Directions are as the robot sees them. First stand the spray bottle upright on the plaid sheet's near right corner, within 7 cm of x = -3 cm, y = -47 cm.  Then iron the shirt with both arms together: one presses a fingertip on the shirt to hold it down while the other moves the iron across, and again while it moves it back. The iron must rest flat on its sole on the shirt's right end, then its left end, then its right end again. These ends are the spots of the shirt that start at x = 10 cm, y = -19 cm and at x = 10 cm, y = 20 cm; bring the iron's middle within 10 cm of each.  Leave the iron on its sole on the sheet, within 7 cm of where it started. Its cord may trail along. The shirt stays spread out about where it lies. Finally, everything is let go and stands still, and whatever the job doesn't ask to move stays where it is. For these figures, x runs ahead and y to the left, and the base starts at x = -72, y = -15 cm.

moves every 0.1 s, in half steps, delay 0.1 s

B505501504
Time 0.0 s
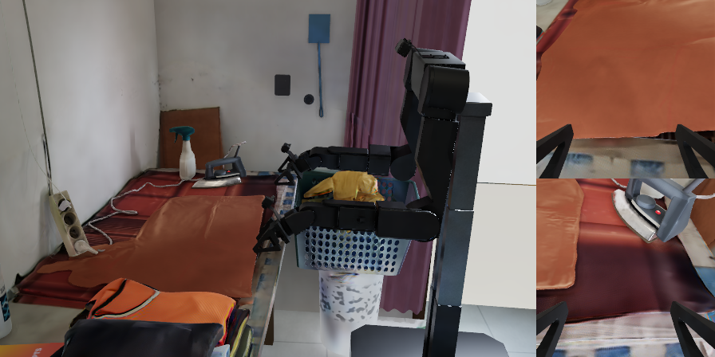C520 R507682753418553521515484598099e624659742 L489684612416555499508514599099e605659595

R496496502 B510502506
R496496502 B515502507
R498496502 B518503508
B520504508
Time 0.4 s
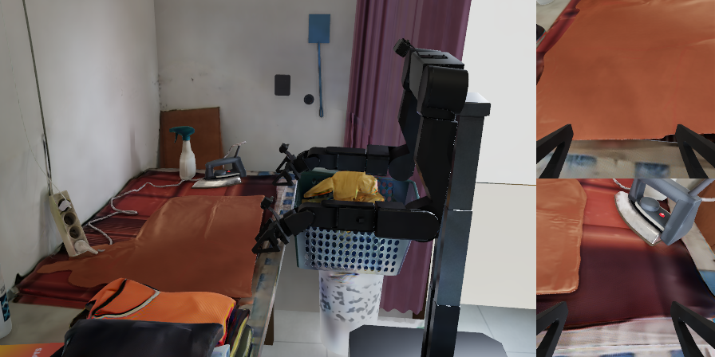C520 R504682751418553521514484598099e621659742 L488684610416555498507514599099e604659594

B520504508
B520504508
B520504508
B520504508
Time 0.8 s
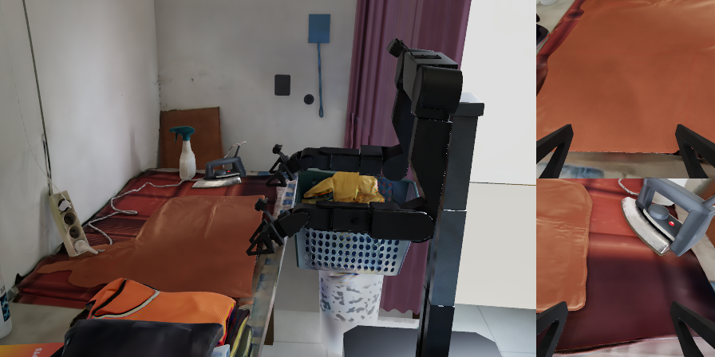C520 R498682748418553519513484598099e615659741 L484684607416555496505514599099e600659593

B520504508
B520504508
B520504509
B520504509
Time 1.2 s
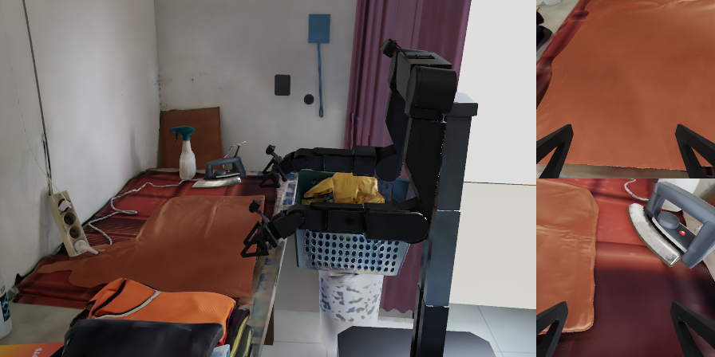C520 R491682746417553518511484598099e609659740 L480684604417555495503514599099e597659592

B520504509
B520504508
B520504508
B520504508
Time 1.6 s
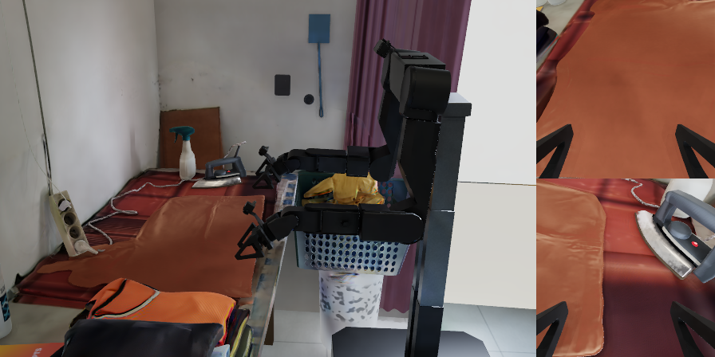C520 R485682742417553516509484598099e603659739 L476684601417555493502514599099e593659591

B520504508
B520504508
B520504508
B520504508
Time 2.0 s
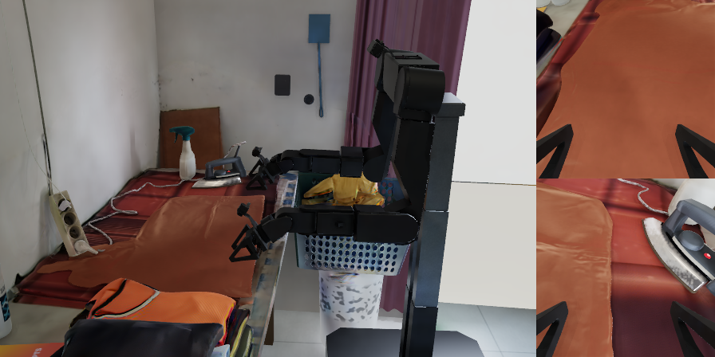C520 R479682740417553515508484598099e596659738 L472684598417555492500514599099e589659590

B520504509
B519504509
B519504508
B519504508
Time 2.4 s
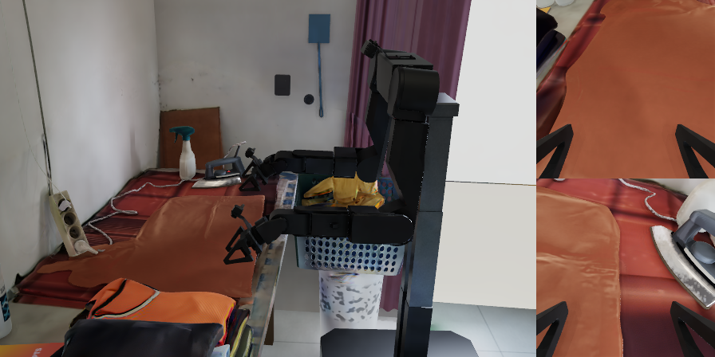C520 R472682736416553514506484599099e590659737 L468684595417555491498514599099e585659589

B520504508
B520504508
B520504508
B520504509
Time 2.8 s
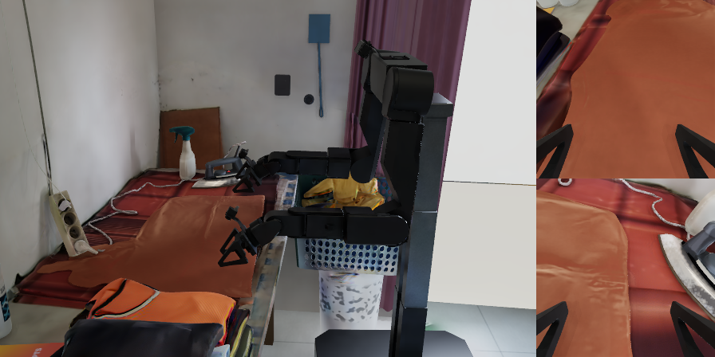C520 R466682733416553512504484599099e584659736 L465684591417555489497514599099e582659587

B520504509
B520504509
B520504508
B520504508
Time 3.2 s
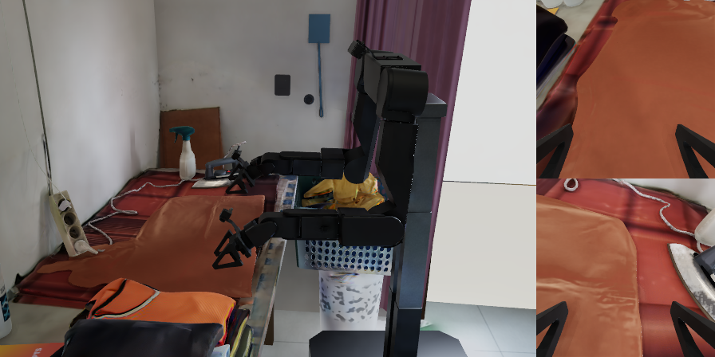C520 R460682729416553511503484599099e578659734 L461684588417555488495514599099e578659586

B520504508
B520504508
B520504508
B520503508
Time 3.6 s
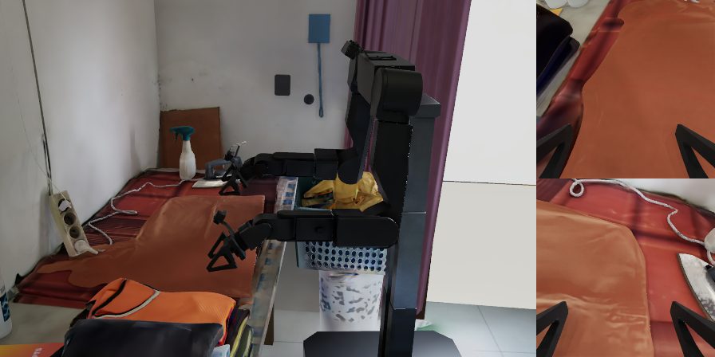C520 R454682726416553509501484599099e572659733 L457684584417555486493514599099e575659584

B520503508
B520503508
B520504508
B520504508
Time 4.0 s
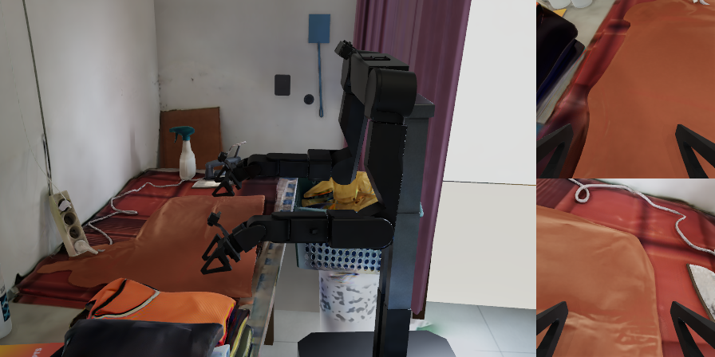C520 R448682723416553508499484599099e566659731 L454684581418555485492514599099e571659583

B520504508
B520504509
B520504509
B520504509
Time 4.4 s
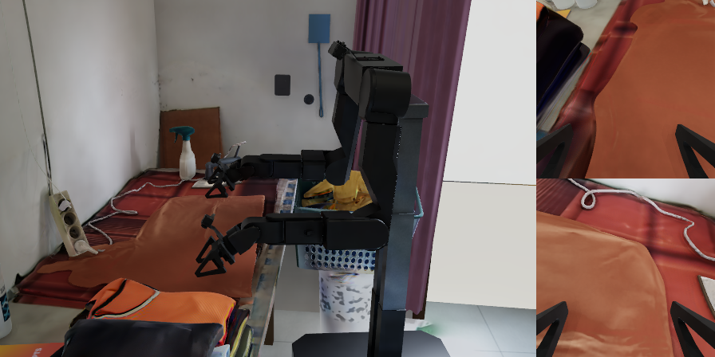C520 R442682719416553506498484599099e559659730 L450684578418555484490514598099e567659581

B520504508
B520504508
B520504508
B515503506
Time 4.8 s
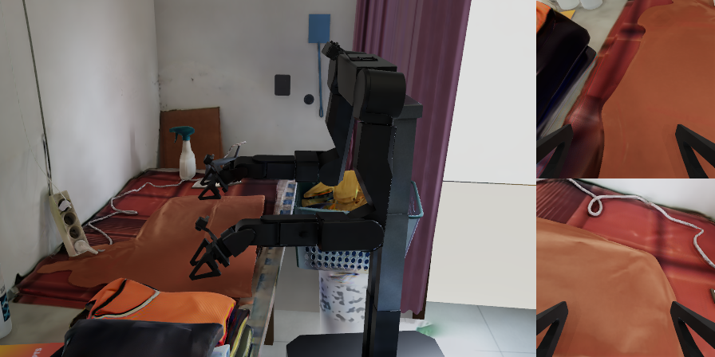C520 R436682715415553505496484599099e554659728 L447684574418555482488514598099e564659580

B510502504
B506501502
hold
hold
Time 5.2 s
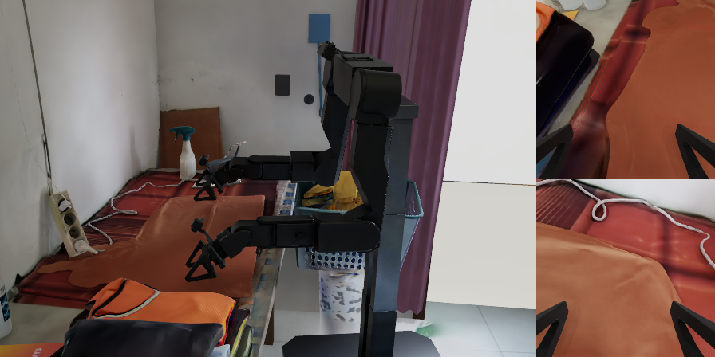C520 R433682713415553504495484599099e550659727 L445684572418555482487514598099e562659579

hold
hold
R501470518498500498476
R501442534498498498476
R497402560498498502487
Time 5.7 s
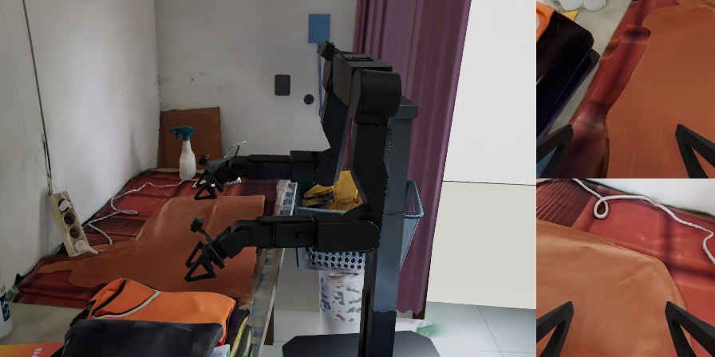C520 R434681713417556503494486599081e550659728 L444684572418555482487514598099e561659579

R498390574498500502500
R492382578500500504500
R488380575498498504500
R487388585498498504500
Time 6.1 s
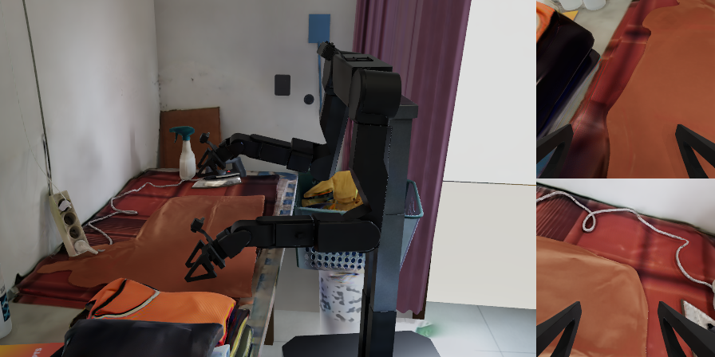C520 R435664725419559499491490599074e549655738 L444684572418555481487514598099e562659579

R489398595500498502500
R489424591500500500500
R487440583500502502500
R490456573498500500500
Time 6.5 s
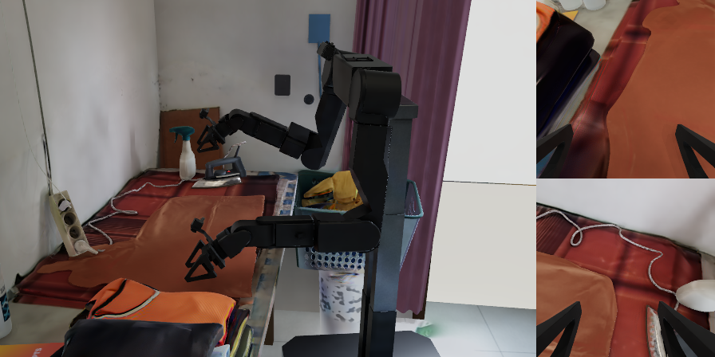C520 R434647741419559496489491599074e545649750 L444684572418555481487514598099e562659579

R492478554
R489484563498504496500
R489484565496500496500
R487478591498502496500
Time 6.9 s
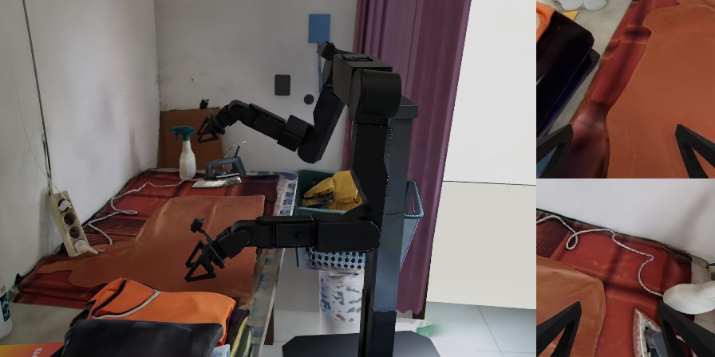C520 R433642749420560493486493599074e544644757 L444684572418555481487514598099e562659579

R490482571
R489490565498504496500
R489494565494500496500
R487492591496502496500
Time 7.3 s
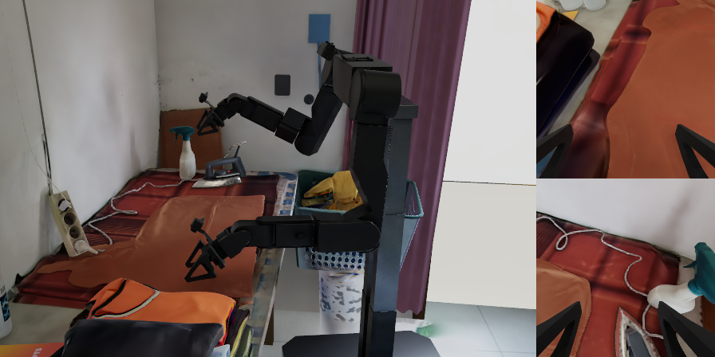C520 R431639760421561491485494599074e542638763 L444684572418555481487514598099e562659579

R490490573498506498500
R491494569496506496500
R489496567494500496500
R489492587496502496500
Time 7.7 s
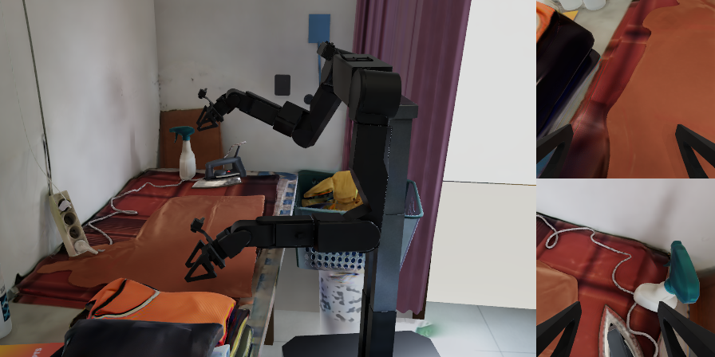C520 R430637772422562490484496599074e541632769 L444684572418555481487514598099e562659579

R492494572498504496500
R494498554496504496500
R493500544
R492496548
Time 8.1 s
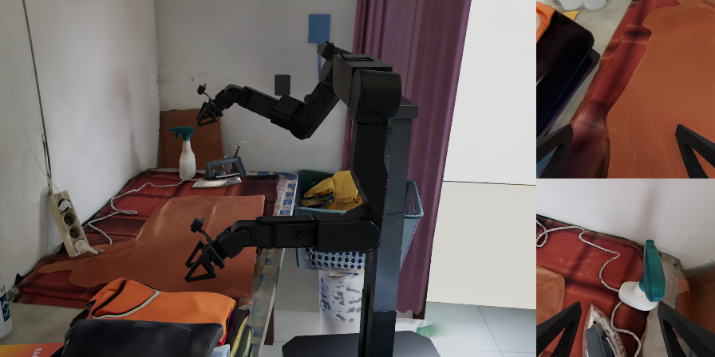C520 R429636783423563489484497599074e539626774 L444684572418555481487514598099e562659579

R495494544496502498500
R495498532
R496500530
R496500526
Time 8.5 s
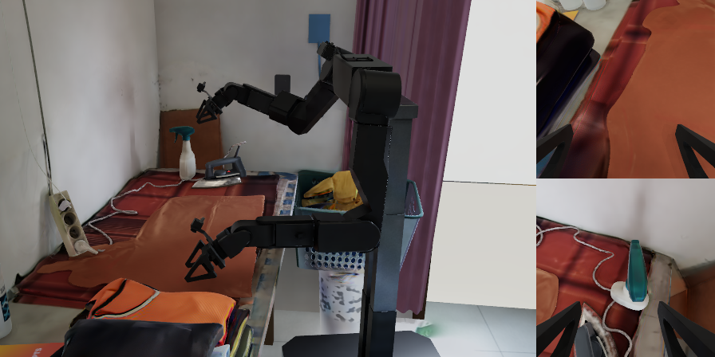C520 R428635789424564489484498599074e537622776 L444684572418555481487514598099e562659579

R496496526
R498496526
R498496526
R498498520
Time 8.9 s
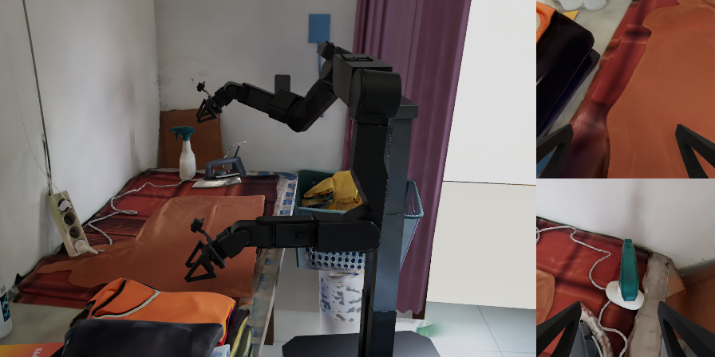C520 R428635792424564489484498599074e537621777 L444684572418555481487514598099e562659579

R497498514
R497498508
R497498508
R499498508
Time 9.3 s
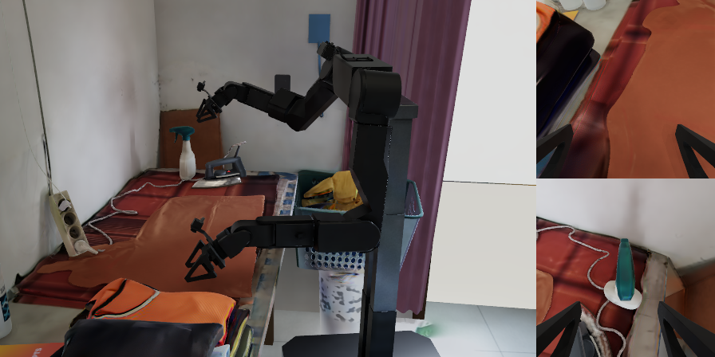C520 R427635793424564489484498599074e536620777 L444684572418555481487514598099e562659579

R499496508
R500498506
R500498504
hold
